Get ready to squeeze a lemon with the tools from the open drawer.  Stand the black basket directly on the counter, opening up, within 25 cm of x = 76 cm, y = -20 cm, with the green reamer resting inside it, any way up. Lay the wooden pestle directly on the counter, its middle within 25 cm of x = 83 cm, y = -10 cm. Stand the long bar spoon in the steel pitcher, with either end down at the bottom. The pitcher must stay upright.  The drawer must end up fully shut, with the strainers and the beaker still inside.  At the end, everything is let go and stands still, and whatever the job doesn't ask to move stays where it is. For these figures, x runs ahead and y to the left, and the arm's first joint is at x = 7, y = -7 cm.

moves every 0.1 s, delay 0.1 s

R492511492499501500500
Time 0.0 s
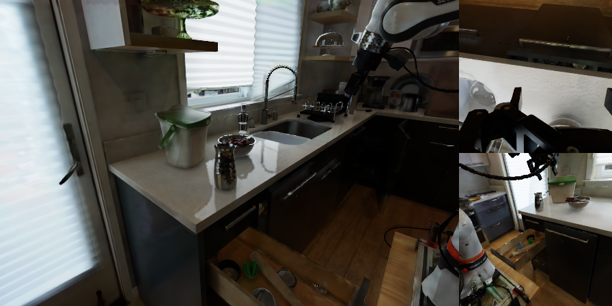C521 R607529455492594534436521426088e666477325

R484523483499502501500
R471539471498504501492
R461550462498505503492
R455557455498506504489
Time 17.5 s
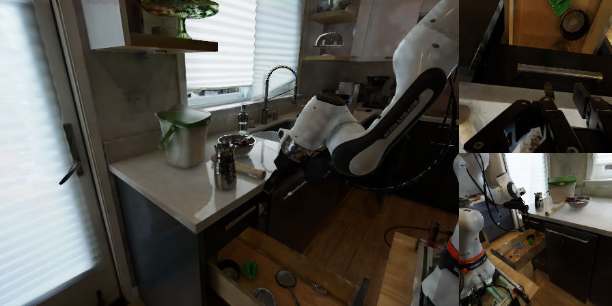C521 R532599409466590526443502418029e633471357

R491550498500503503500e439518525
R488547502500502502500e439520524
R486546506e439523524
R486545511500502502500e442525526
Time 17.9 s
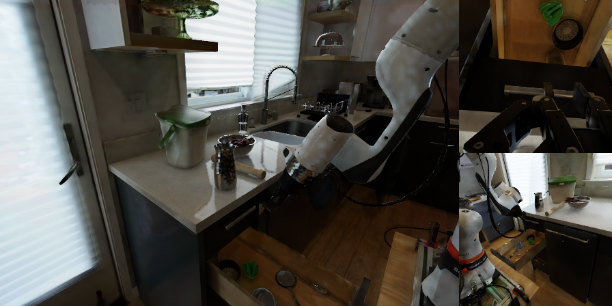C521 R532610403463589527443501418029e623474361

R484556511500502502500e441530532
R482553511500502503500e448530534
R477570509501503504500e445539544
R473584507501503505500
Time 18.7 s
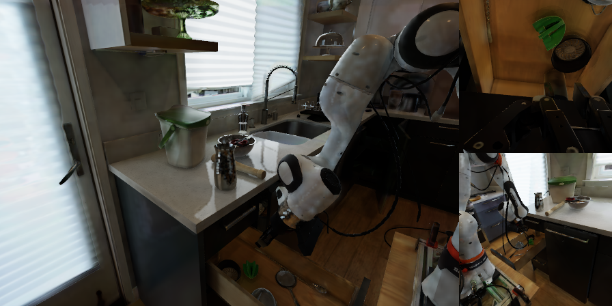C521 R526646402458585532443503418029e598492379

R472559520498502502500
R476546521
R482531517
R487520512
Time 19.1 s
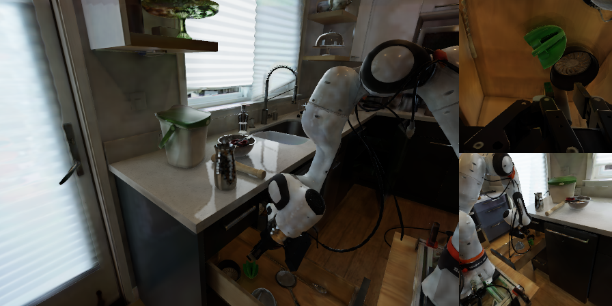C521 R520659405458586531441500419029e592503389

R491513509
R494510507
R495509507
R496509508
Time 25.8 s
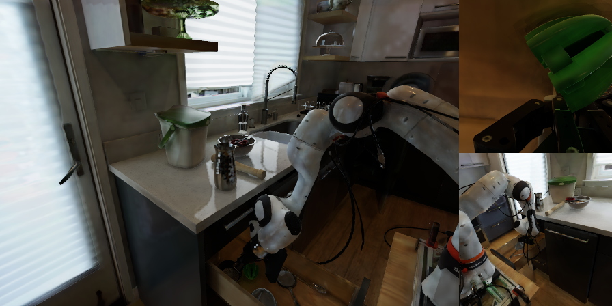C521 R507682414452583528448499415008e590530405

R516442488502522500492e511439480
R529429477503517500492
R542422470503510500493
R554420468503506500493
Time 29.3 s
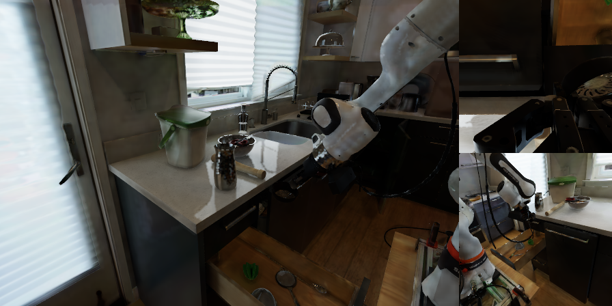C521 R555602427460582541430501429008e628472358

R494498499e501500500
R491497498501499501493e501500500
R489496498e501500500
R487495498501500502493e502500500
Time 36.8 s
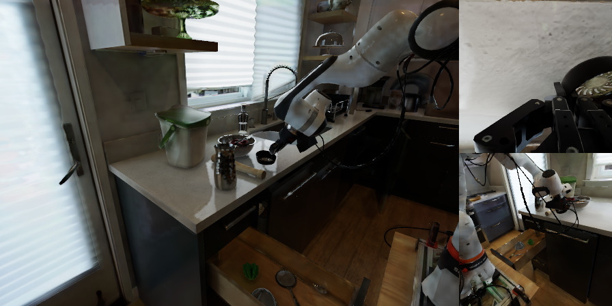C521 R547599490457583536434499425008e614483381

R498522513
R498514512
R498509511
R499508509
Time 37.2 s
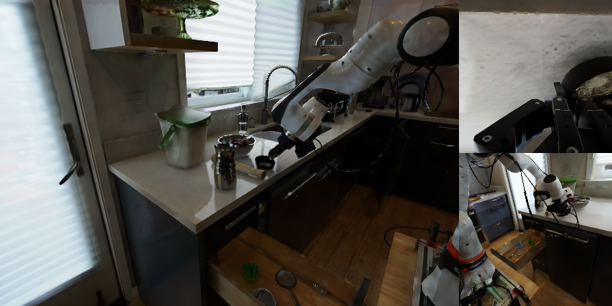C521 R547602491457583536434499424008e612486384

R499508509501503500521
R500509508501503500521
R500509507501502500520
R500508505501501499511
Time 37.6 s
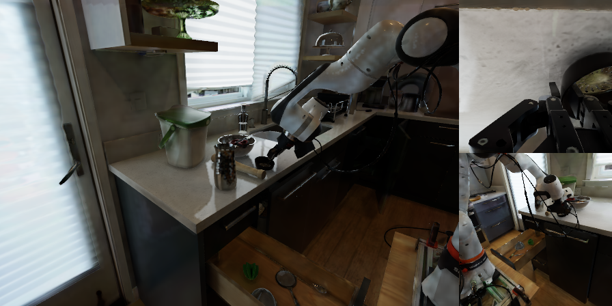C521 R547603492458582538433500426026e612487385

R500505503
R500502502
hold
R501501499
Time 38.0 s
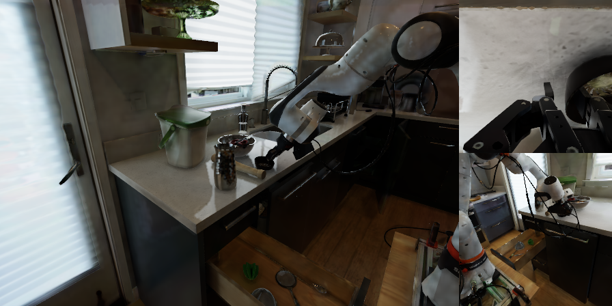C521 R546604493458582539433501426029e611488387

R501501498
R501501498
R501501498
R501501498
R501501498
R501501498
R501501498
R501501498
R501501498
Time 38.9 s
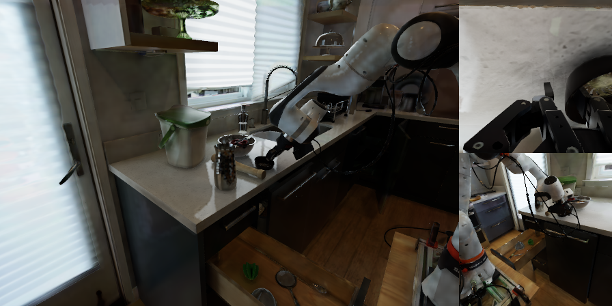C521 R546604493458582539433501426029e611488387

R501501498
R501501498
R501501498
R501501498
R501501498
R501501498
R501501498
R501501498
R501501498
R504488495
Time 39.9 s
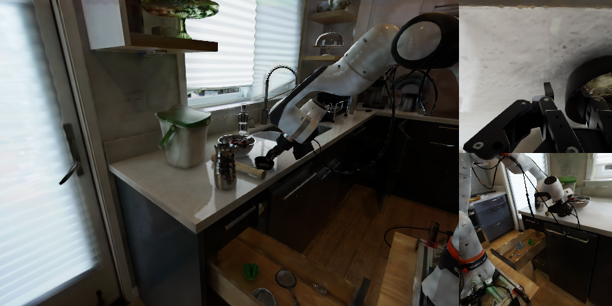C521 R546604493458582539433501426029e611487386

R507475492
R508459473498504500505
R505445456497507501505
R499445439495510502513
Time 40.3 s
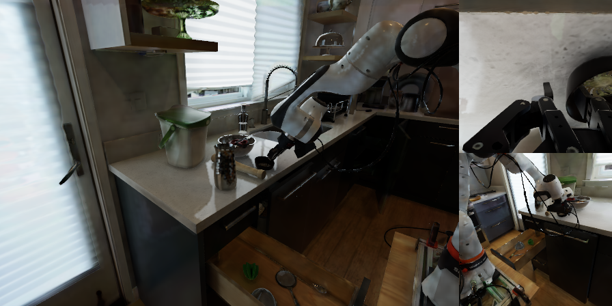C521 R549601492462584539431503427032e612485383

R496455440495509503509
R497466441495509502507
R500475450496509502500
R500477454497509502509
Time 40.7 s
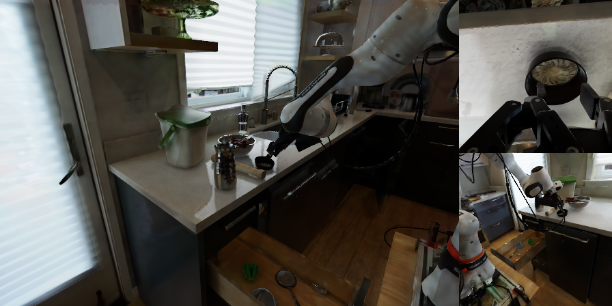C521 R547591475467586539425501434043e619477370

R499478456497510502509
R496475450497511503506
R498475457497510503500
R498471446495513501509
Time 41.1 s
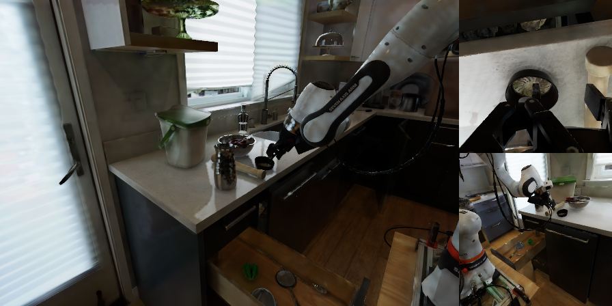C521 R545589461471587540420500441053e627474364

R497467435494515500509
R492469424494519499518
R491473420494521499511
R490491424494522498514
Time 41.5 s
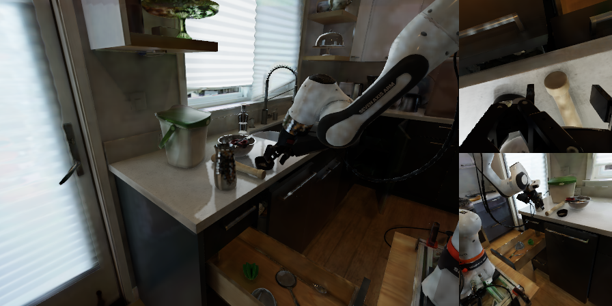C521 R542586440478590537412497453068e636471357

R489508431494522497506
R485531445495520497505
R480547457496518497500
R476562472496516497500
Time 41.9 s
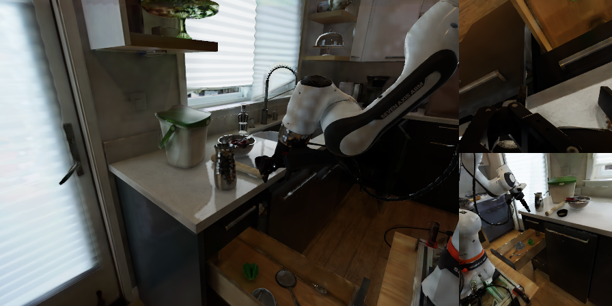C521 R538593414488593533403497474078e635471353

R471572481496515497500
R465576488496514499500
R458578491496513500500
R455579491496513500500
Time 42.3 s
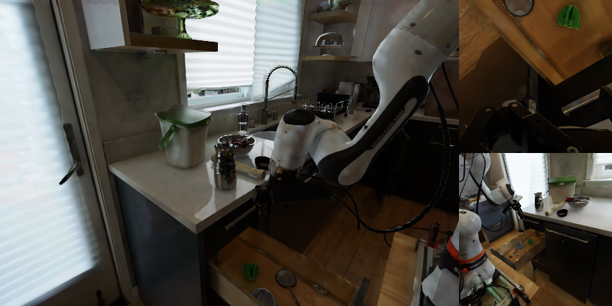C521 R536613406496595531401500487078e620474358

R453580489496513500500
R455579493497511500500
R458578499497510501500
R465570509499507502500
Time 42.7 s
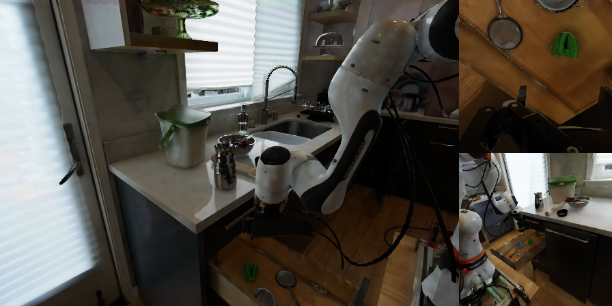C521 R529641399503597526400503500078e597487366

R471561517500504502500
R476545520501502502500
R478532519501501503500
R478516515502501503500
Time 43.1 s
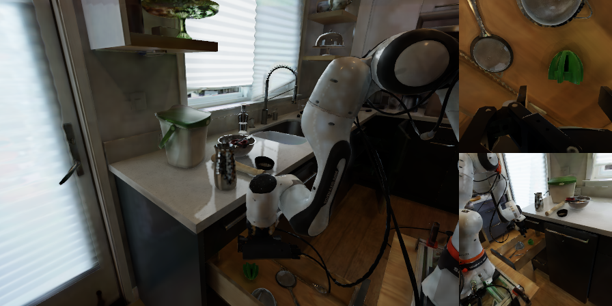C521 R527658401504597524400504503078e584499369

R479505512502500503500
R480498509502500503500
R481495507501500503500
R483494507501501503500
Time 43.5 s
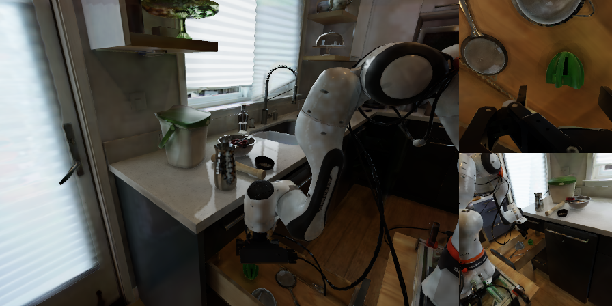C521 R526661402504597525400504503078e581502370

R484494508501501503500
R487496506
R492498504
R497500502
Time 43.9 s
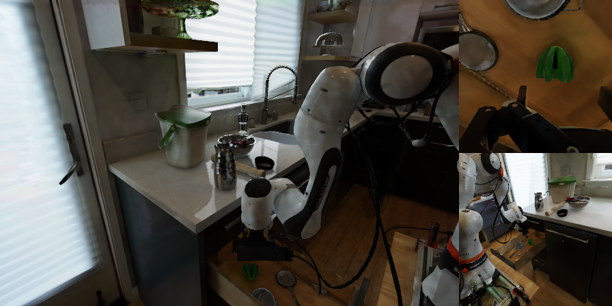C521 R522659404502597526400501503078e581502370

hold
hold
hold
hold
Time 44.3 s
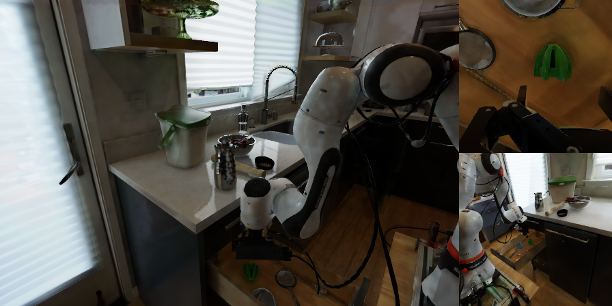C521 R521659404502597526400501503078e581503370

hold
hold
R500512502500501500500
R501524506500503500500
R501538509500503500500
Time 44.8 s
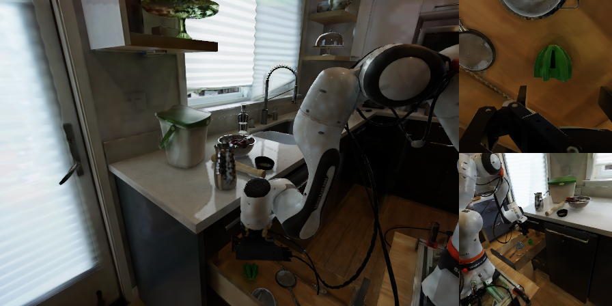C521 R522661404502597526400501505078e580505370

R500548511500503500500
R499549511
R497546511
R496537509
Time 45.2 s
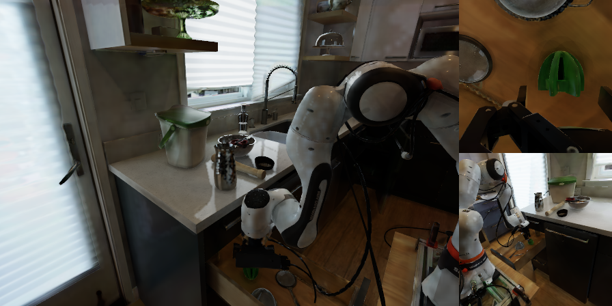C521 R523674407503597525400501507078e575514371

R495529508
R495518505
R496509503
R496503501
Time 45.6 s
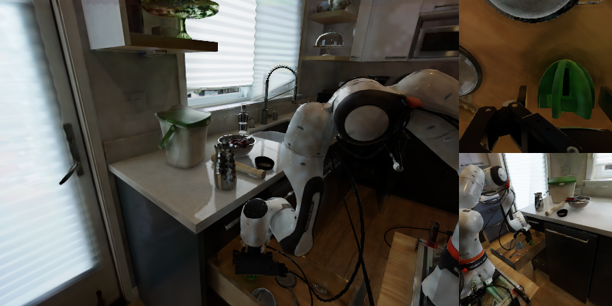C521 R523681409503597525400501507078e571521372

R497500500
hold
hold
hold
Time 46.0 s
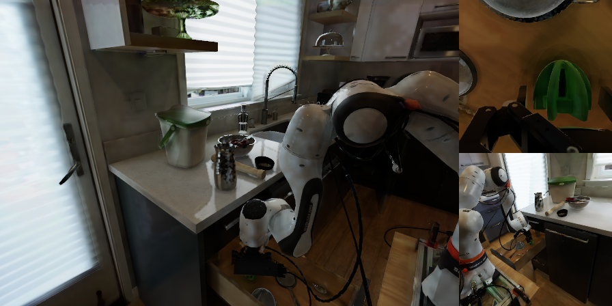C521 R522681409502597526400500507078e571521372

hold
hold
hold
hold
R501500500500500500460
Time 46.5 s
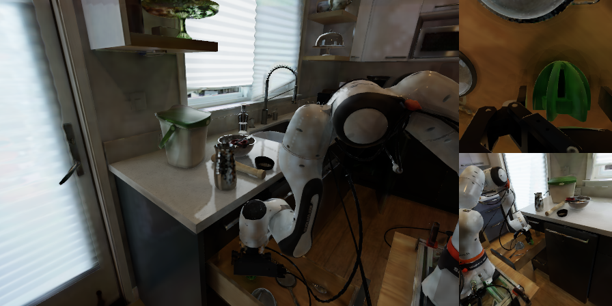C521 R522681409502597526400500507078e571521372

R501500500500500500460
R501500500500500500460
R501500500500500500460
R501500499500500500460
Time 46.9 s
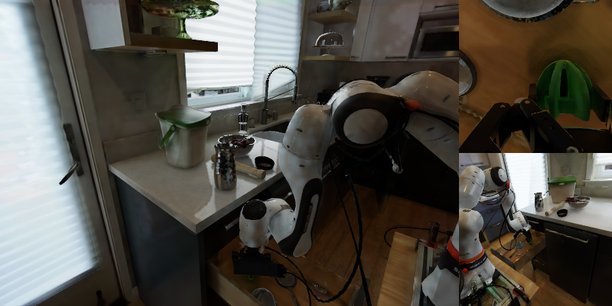C521 R522681410502597526400500507059e571521372

R501500499500500500460
R503486497499500500460
R504471496
R509445492
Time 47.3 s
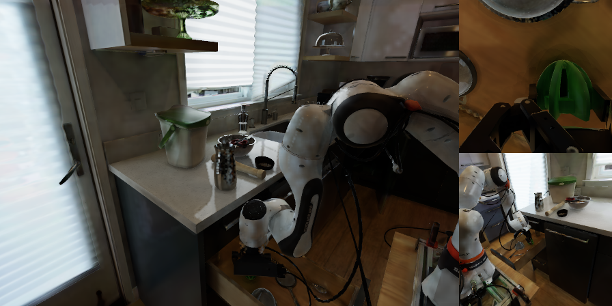C521 R522681410502597526400500507059e571520371

R513422488
R521404484
R529395481
R539394489499498497490
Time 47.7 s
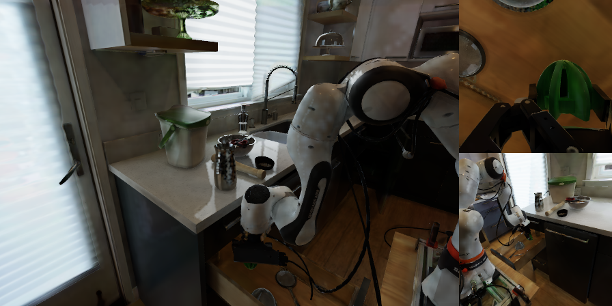C521 R522661408500597526400498509059e580505369

R547398499499498497490
R554405515499498497490
R557411527499498497490
R558415534499498497490
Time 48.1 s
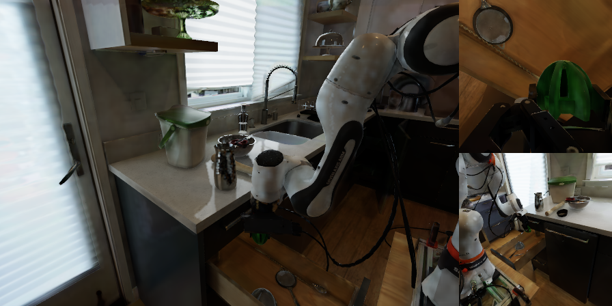C521 R532635412501596527400499509059e599486365

R556417536499497498490
R554418535499497498490
R553419534499497498490
R551420537499497499490
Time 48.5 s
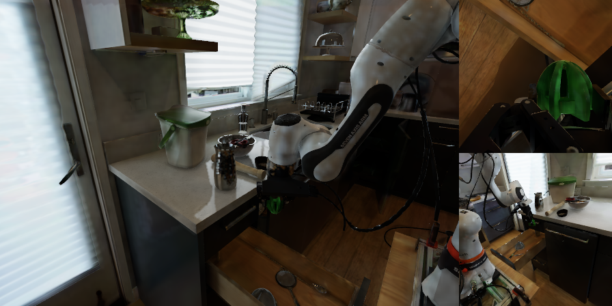C521 R543615424502596526400499510059e617476363

R549422539499497499490
R538429550499497499490
R527436559499497499490
R505453570499497498490
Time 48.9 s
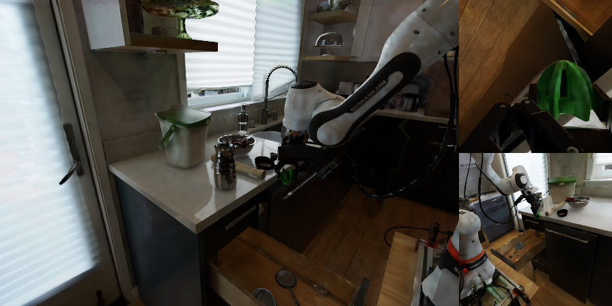C521 R556592440501597526400498510059e632472359

R488468579499497497490
R471488581499497497490
R460504583499497496490
R459513577499498495490
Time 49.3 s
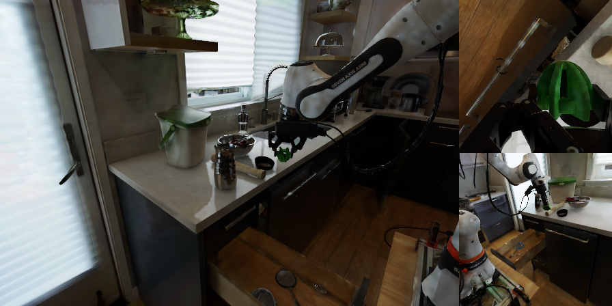C521 R552583458499597526401496509059e628473362

R461515571499498495490
R468512559499498495490
R475506548499498496490
R486501532499497497490
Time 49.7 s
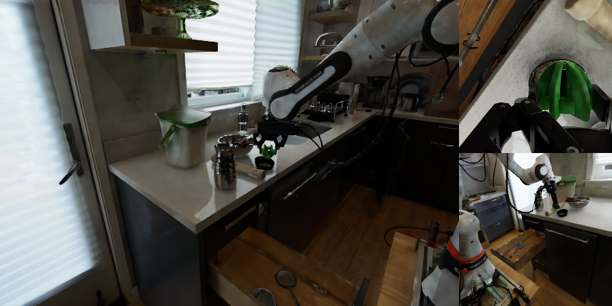C521 R540588478501596527400498509059e612481374

R493497520498497498490
R499495511498498498490
R502494506498498498490
R503494504498498498490
